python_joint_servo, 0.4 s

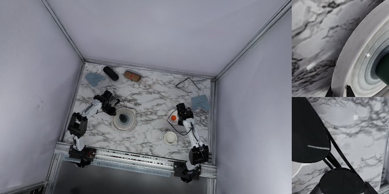R joints 20 105 86 -78 19 26, 313 -347 116, 1 -34 -94, -11 -94 34, 52. L joints -17 119 81 -58 28 7, 319 218 22, -21 -41 -89, -34 -82 46, 16. Camera 64 -65 1439, 29 4 -96, 15 -99 1
right.servo_j([0.343, 1.836, 1.503, -1.355, 0.327, 0.459])
right.gripper.move(0.052)
left.servo_j([-0.299, 2.078, 1.419, -1.012, 0.485, 0.117])
left.gripper.move(0.016)

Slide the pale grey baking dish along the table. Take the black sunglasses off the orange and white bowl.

right.servo_j([0.157, 1.721, 1.356, -1.198, 0.327, 0.226])
right.gripper.move(0.045)
left.servo_j([-0.421, 2.052, 1.397, -0.933, 0.529, -0.037])
left.gripper.move(0.015)
